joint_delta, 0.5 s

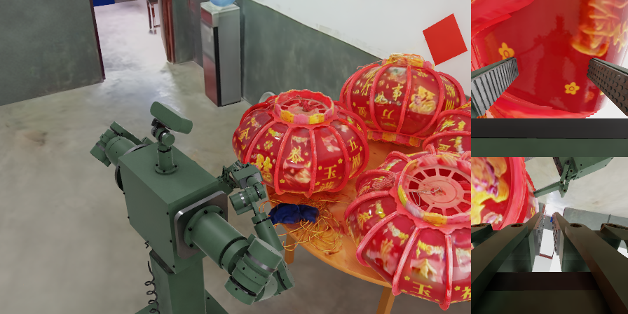R joints 134 -105 31 96 20 -58 1, 474 166 240, 41 85 -33, -91 34 -23, 12. L joints -128 -115 -28 -40 130 -111 -109, 596 244 137, 75 -28 59, -55 21 81, 84. Torso joints 63. Base. Head 0 34. Camera -479 -972 1298, 53 64 -56, 77 -64 0

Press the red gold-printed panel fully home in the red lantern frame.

R500500500500500500500502 L489476491441502499480501 B500500500
